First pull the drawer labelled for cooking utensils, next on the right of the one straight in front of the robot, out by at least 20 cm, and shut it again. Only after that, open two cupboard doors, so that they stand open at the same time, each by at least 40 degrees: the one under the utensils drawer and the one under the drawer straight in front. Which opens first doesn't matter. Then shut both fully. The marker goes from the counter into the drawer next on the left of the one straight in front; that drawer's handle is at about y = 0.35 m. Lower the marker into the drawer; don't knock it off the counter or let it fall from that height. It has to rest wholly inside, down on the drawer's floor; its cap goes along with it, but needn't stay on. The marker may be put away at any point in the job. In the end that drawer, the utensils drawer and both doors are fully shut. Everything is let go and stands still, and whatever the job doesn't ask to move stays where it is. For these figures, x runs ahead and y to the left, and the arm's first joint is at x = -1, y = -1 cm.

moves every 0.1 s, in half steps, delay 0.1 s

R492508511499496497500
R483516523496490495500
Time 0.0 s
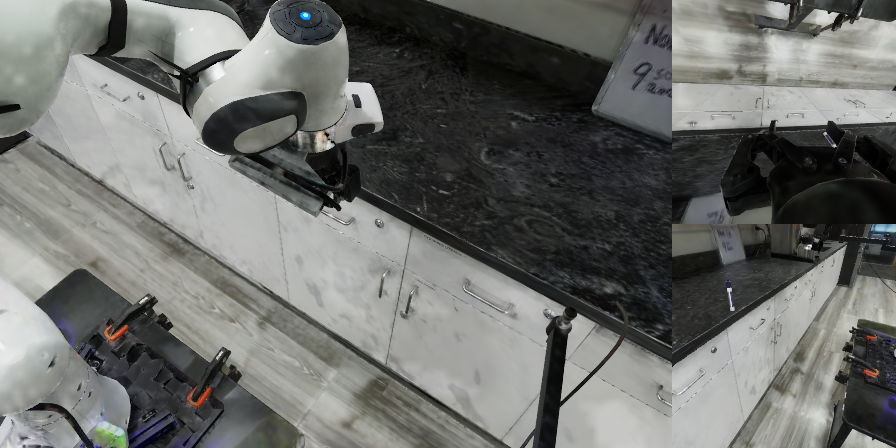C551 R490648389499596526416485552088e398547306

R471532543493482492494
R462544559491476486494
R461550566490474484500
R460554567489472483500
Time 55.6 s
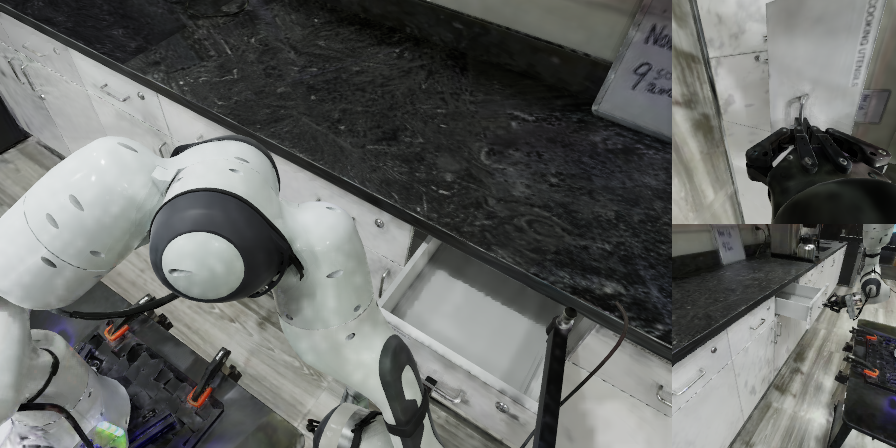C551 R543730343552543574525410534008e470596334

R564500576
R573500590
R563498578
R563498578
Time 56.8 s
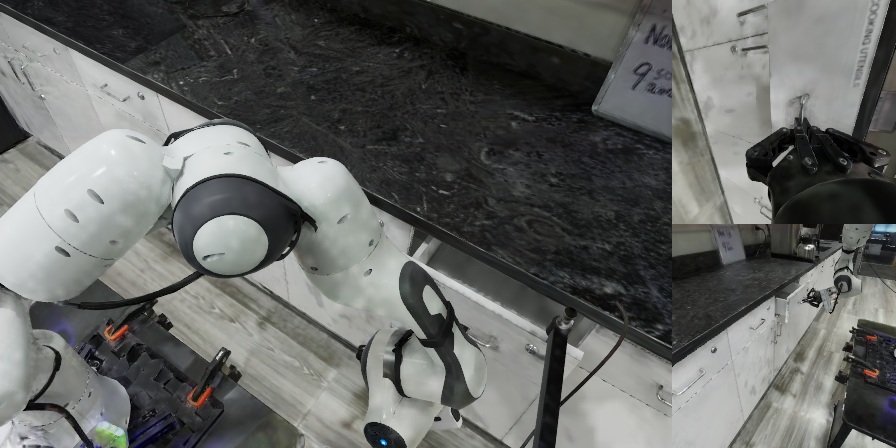C551 R563731371552545572527411537008e469601344

R556498574
R552498570
R547498565
R538498552
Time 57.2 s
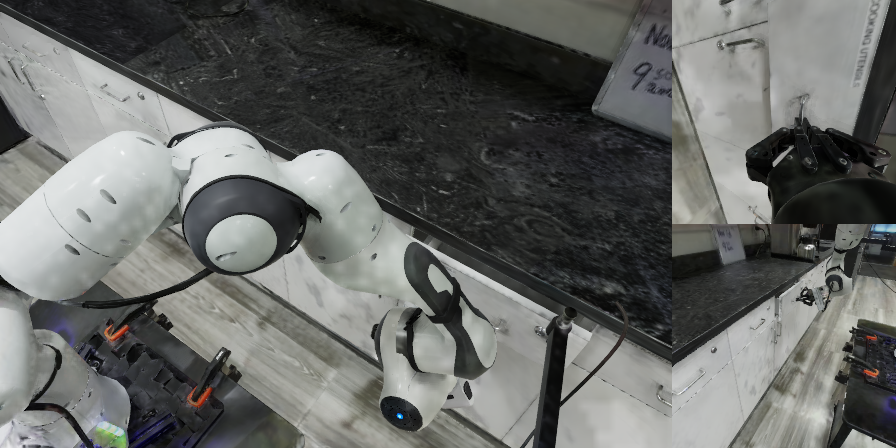C551 R569731380552545572527411537008e469604347

R533498544
R527498539
R525498534
R524498533
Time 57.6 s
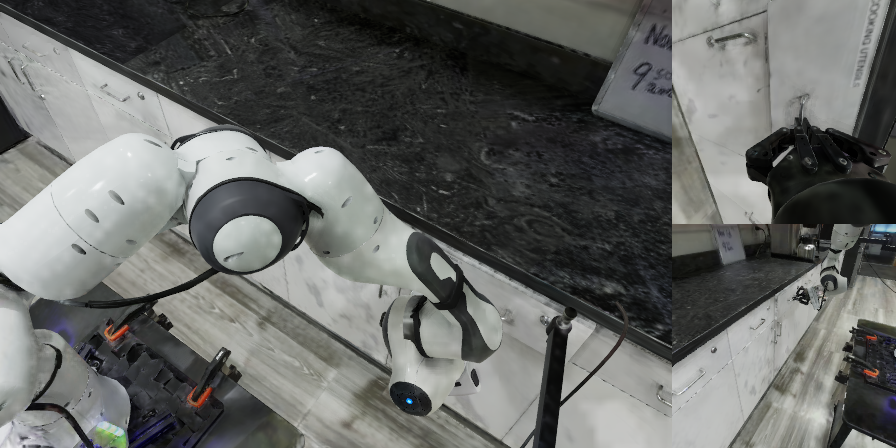C551 R573731385552545572527411537008e470607349

R523498530
R523498530
R521498529
R519498528
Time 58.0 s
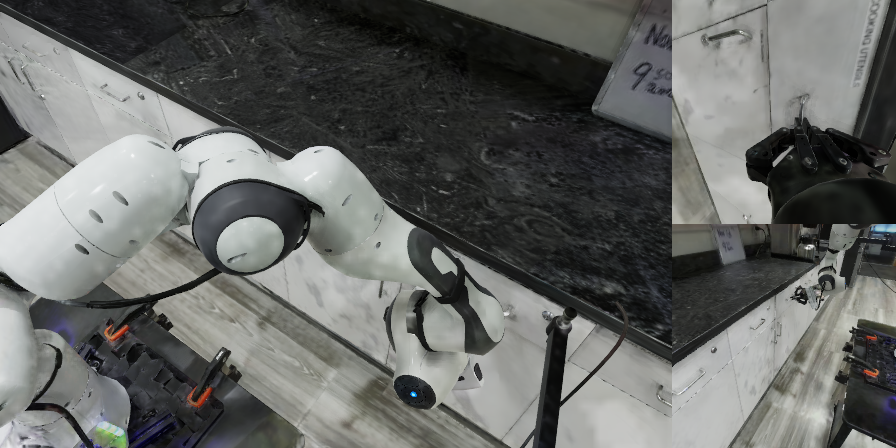C551 R575731388552545572527411537008e470608350

R517498523
R513498518
R513498518
R513498518
R513498518
R513498518
R513498518
R513498518
R513498518
R513498518
R513498518
R513498518
R513498518
R510498514504498497514
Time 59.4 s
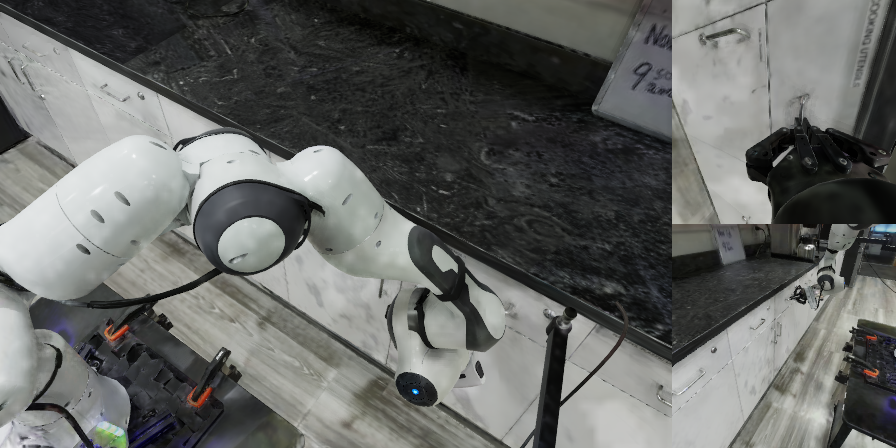C551 R575731389552545572527411537008e470609350

R507498508504498497513
R503498504504498497513
R496502495504500497505
R484498483
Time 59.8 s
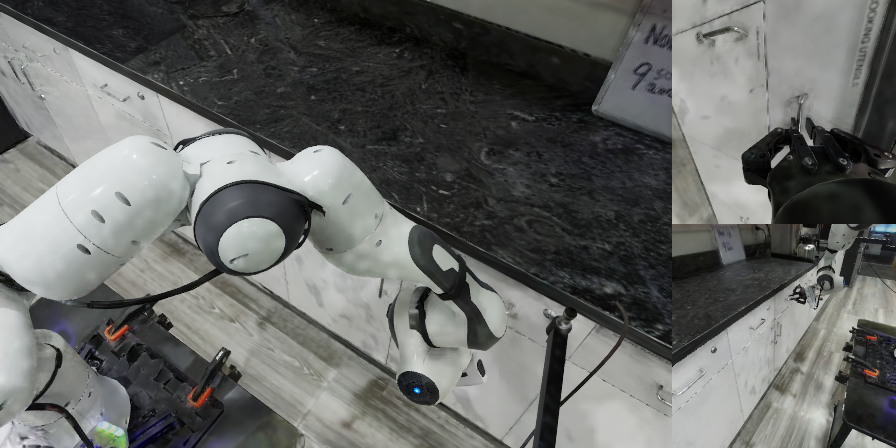C551 R576730389552545572526411537022e470609350

R476490472
R461476453
R447460436502496496500
R447452438500496496500
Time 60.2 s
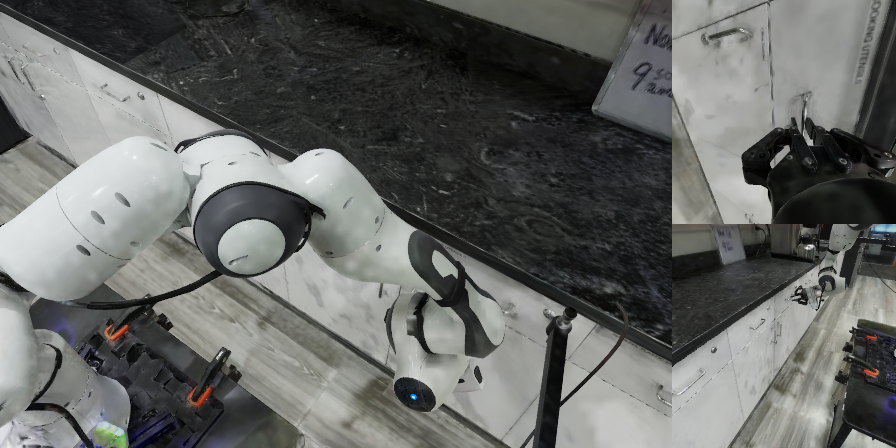C551 R575731386553545572527411536022e470608349

R437458451492488489500
R429466472487480482500
R424484499479470475500
R425500515472466472500
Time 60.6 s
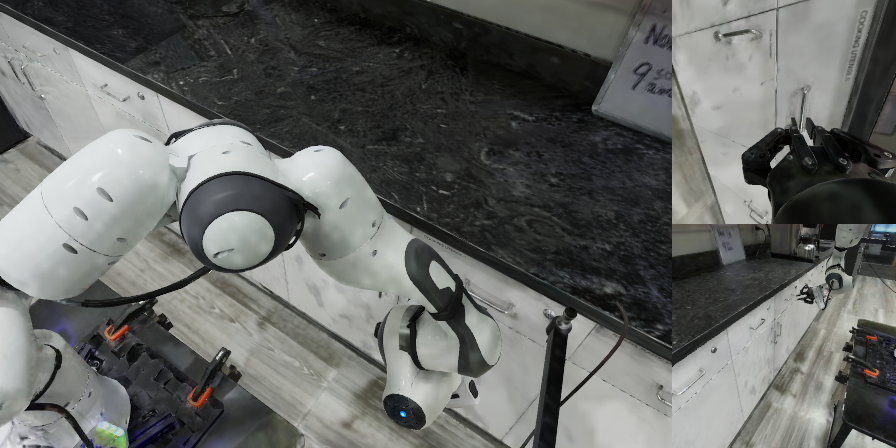C551 R570728378554545571522411540022e469603348

R426510525468462470506
R430514531467460467506
R432516530466460466506
R437518526466460466500
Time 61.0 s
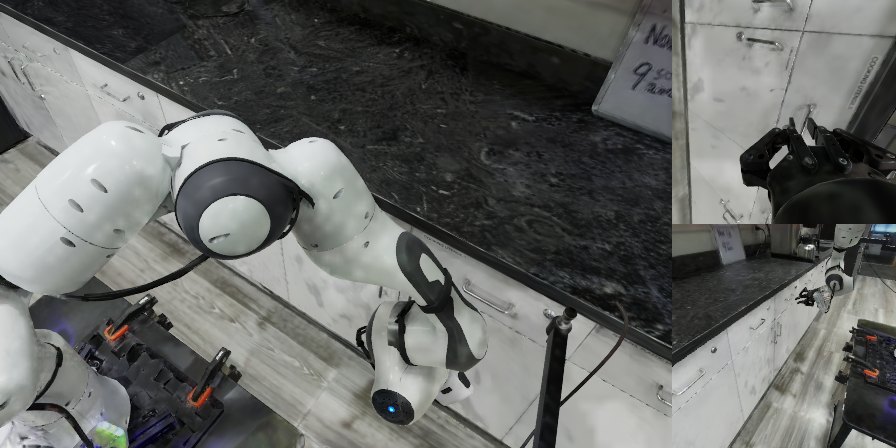C551 R563731381550549572503416555028e467601350

R441520523464460465500
R441524521464462465500
R444528520462462464500
R444532520462464464500
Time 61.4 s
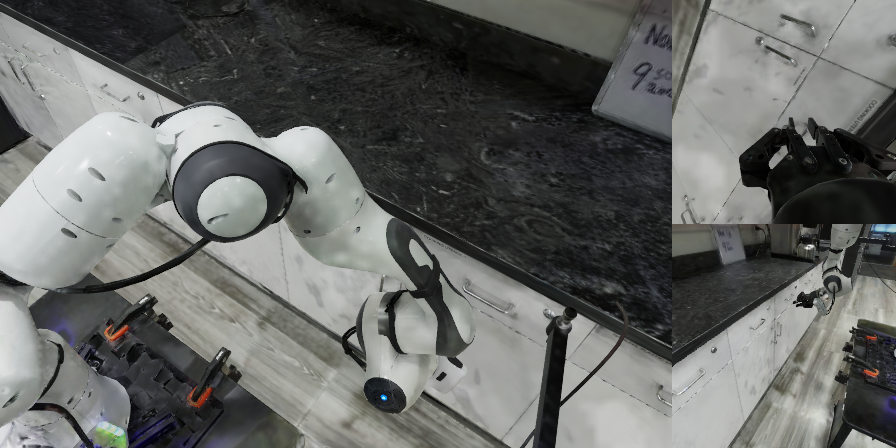C551 R557734385546552572483426564030e465601355

R449534521462464464506
R450534519462466464506
R452534518462466464506
R453534516462466464500
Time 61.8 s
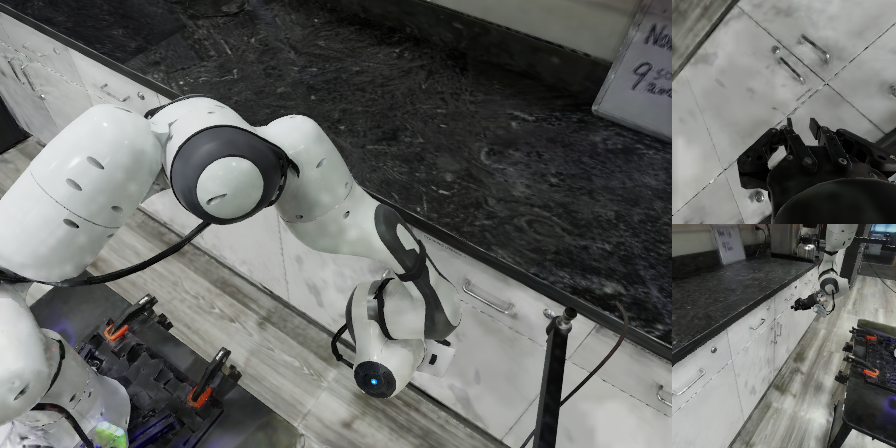C551 R550739390542558570458444571036e462602361

R453534516463464463500
R453534516463464463500
R454534514463464463500
R454534514463466463500
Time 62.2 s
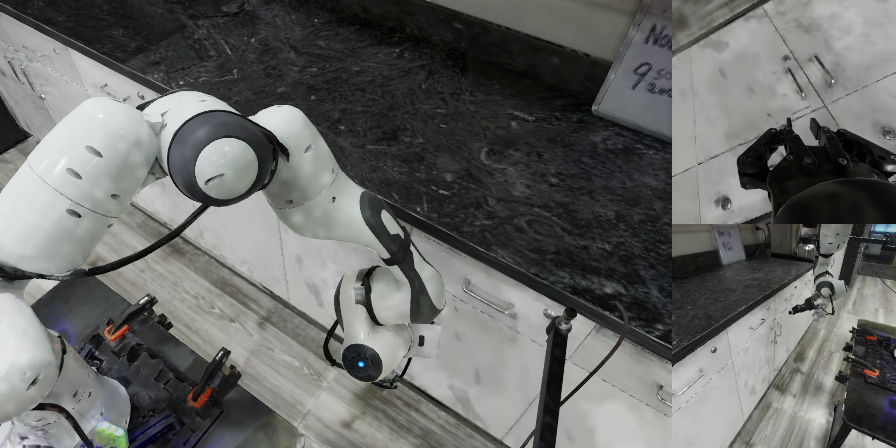C551 R544744394541562567439465571037e458603367

R456534515462466464506
R456534515462466464506
R473540522468472470505
R492544525476478476500
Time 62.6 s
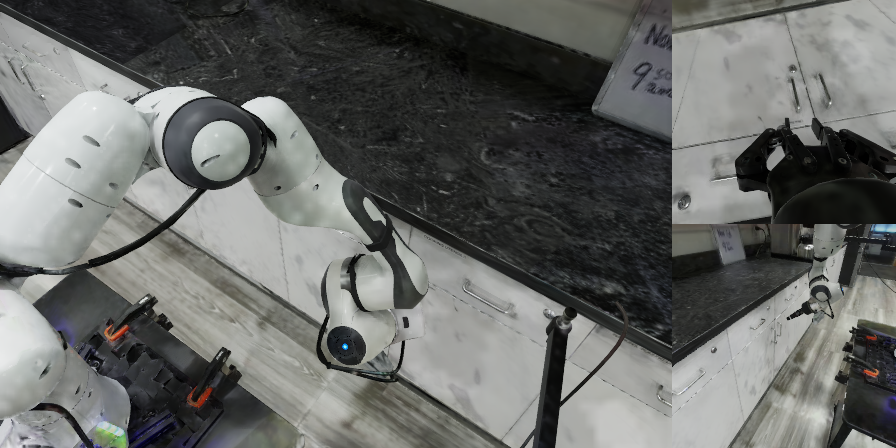C551 R538748398541566562425487564043e453606374

R505544525483484484500
R517542520489488487500
R521538516492492489500
R521534511493494492500
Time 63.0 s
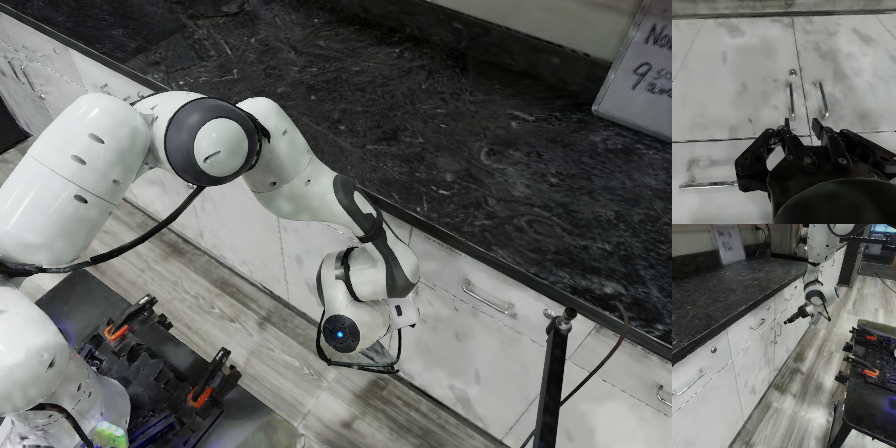C551 R537753403541568561420496560044e450610378

R518528509495496493500
R515524510494496495500
R513522509496496495500
R512522511496496495500
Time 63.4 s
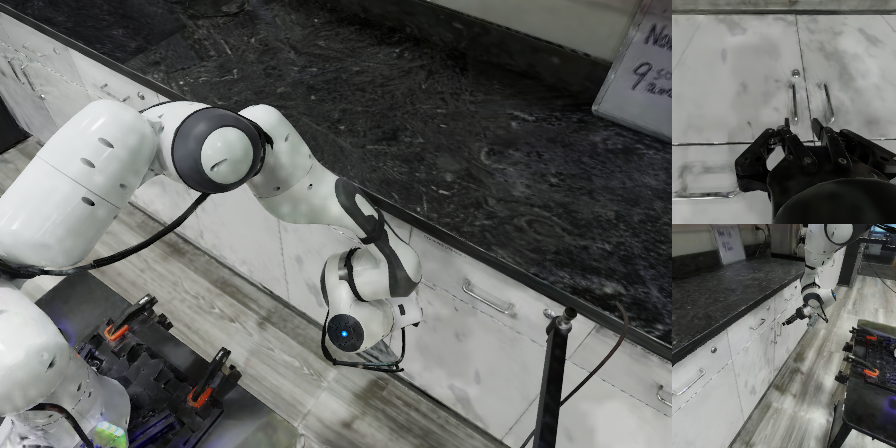C551 R539757405542568560419498559044e451615379

R510522512
R507518508
R504514505
R502510501
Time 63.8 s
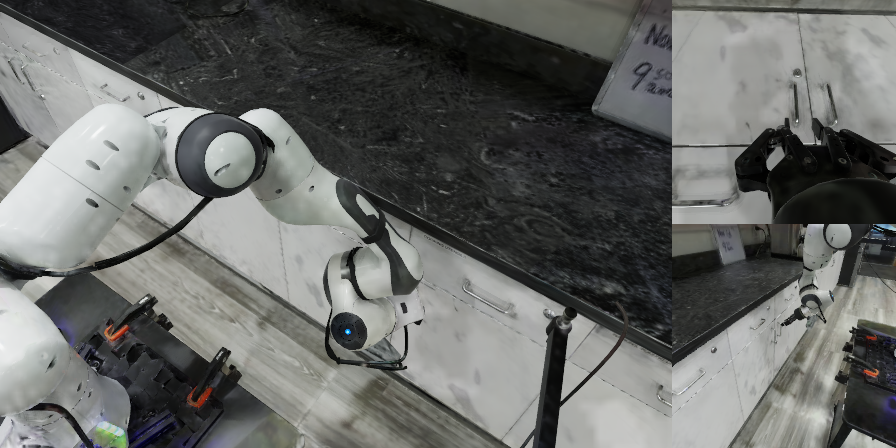C551 R541759406542568560419499558044e451617379

R503508499
R501506498
R501504498
hold
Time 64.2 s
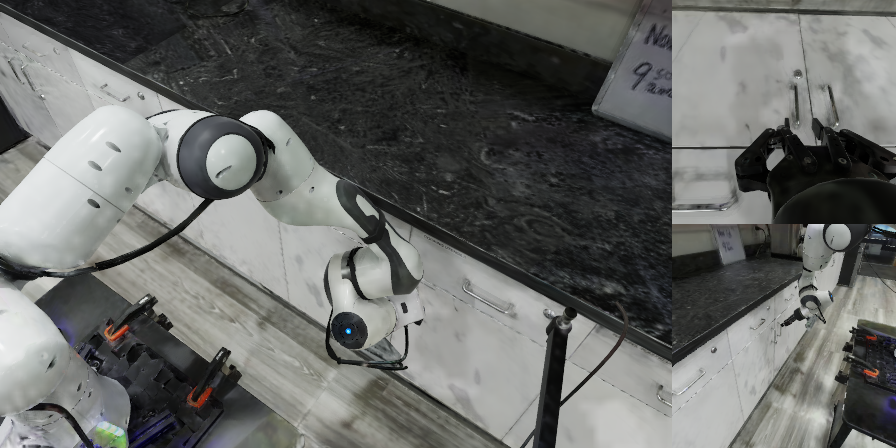C551 R541760406542568560419499558044e451618379

hold
hold
hold
hold
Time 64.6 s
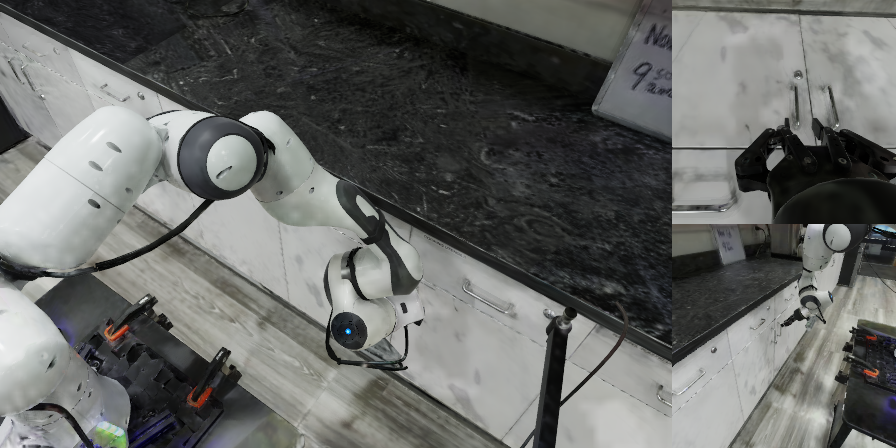C551 R541760406542569560418500558044e451619379

R510514512500500500493
R520530526500500500493
R525538531500500500492
R525542531
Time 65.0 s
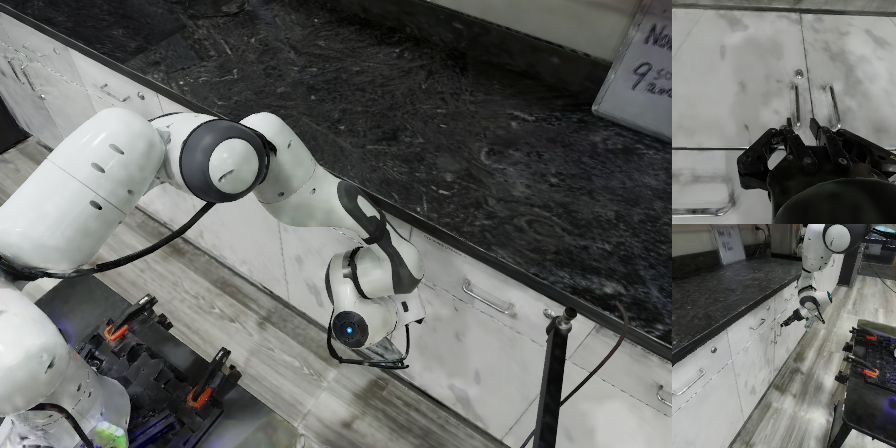C551 R542761408542568559418501557036e452620379

R517534520
R512522511
R509512505503504504466
R505506503503504504466
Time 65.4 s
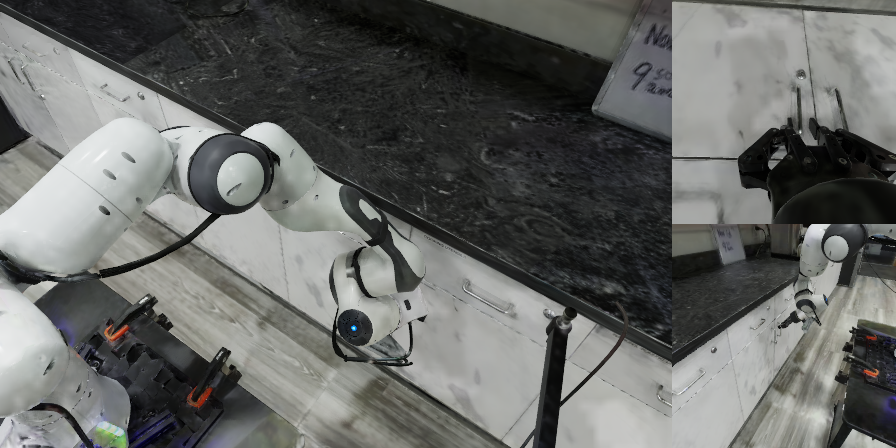C551 R544765411542568560418502557032e452625379

R504502502503504504469
R502502501503502504478
R501502503501502503487
R502502501501502503491
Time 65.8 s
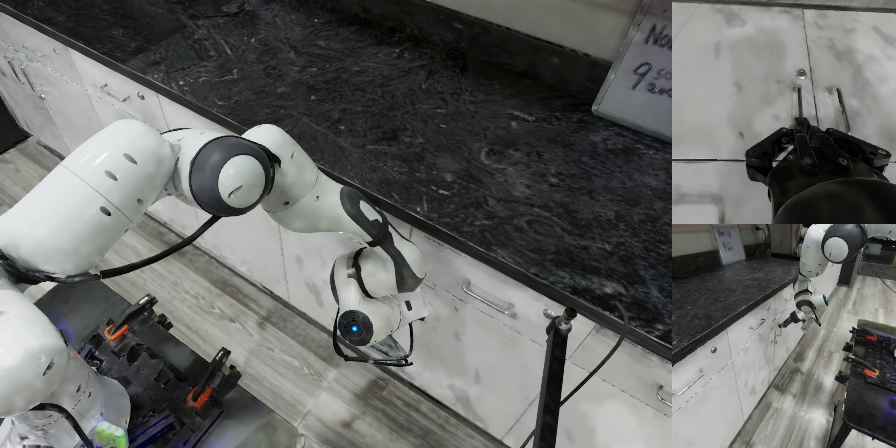C551 R544766411543568560418501557009e453626378

R502502501501502503491
R502502501501502503491
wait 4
R491498482498496504491
R478496464495492506491
R465496437491484509491
R452494410487476511491
R446492393485474512491
R443492380482474513491
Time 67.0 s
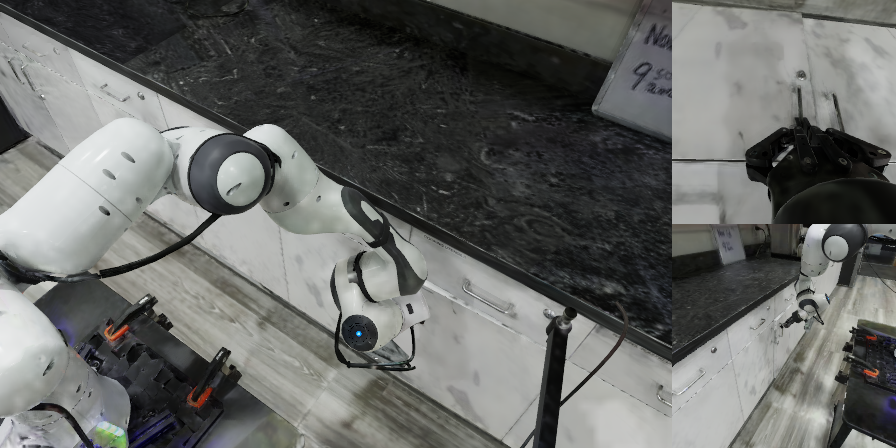C551 R542766407537570560414501552009e453625378

R445492372480474512491
R449492372480474512491
R456492369479472509491
R461492367479472509491
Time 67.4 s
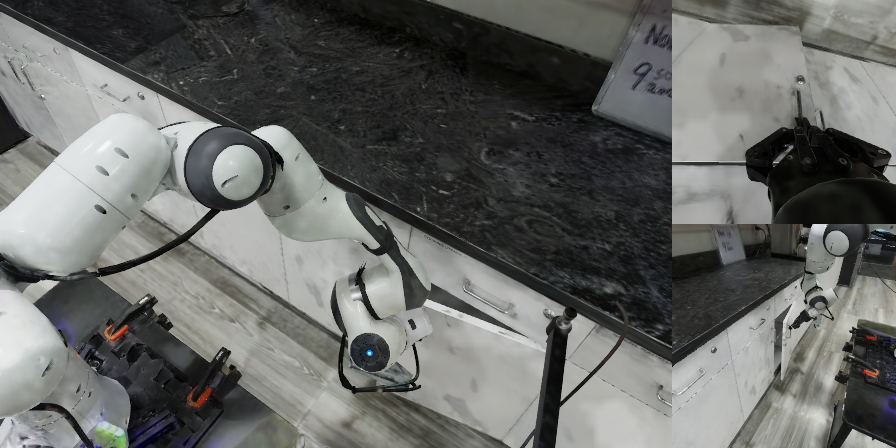C551 R537766396528576559409501542009e454621377

R467492370480472508491
R473492371480472508491
R478492369478472507491
R483492374479472505491
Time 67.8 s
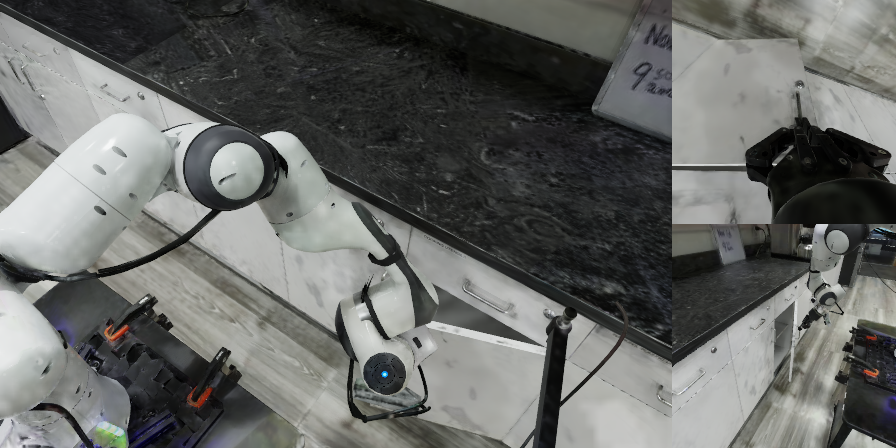C551 R532766379516582555404500527009e456620374

R489492375479472505491
R493492375480472503491
R497492381480472503491
R503492382480470503491
